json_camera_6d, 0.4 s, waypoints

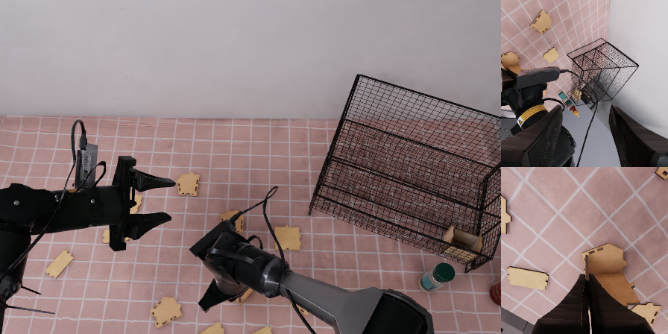R -35 240 874, 1 49 87, 73 -60 33, 2. L -139 53 710, 75 -3 66, 17 -96 -24, 50. Camera 939, 1 -47 -88
{"right": {"position": [-0.035, 0.240, 0.874], "rotation": [-0.688, -0.627, 0.366, 0.726, -0.602, 0.333], "gripper": 0.002}, "left": {"position": [-0.139, 0.053, 0.710], "rotation": [-0.635, -0.295, 0.714, 0.171, -0.955, -0.242], "gripper": 0.050}}

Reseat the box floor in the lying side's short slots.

{"right": {"position": [-0.032, 0.242, 0.880], "rotation": [-0.701, -0.614, 0.364, 0.713, -0.619, 0.329], "gripper": 0.000}, "left": {"position": [-0.139, 0.053, 0.710], "rotation": [-0.636, -0.294, 0.714, 0.171, -0.955, -0.242], "gripper": 0.051}}
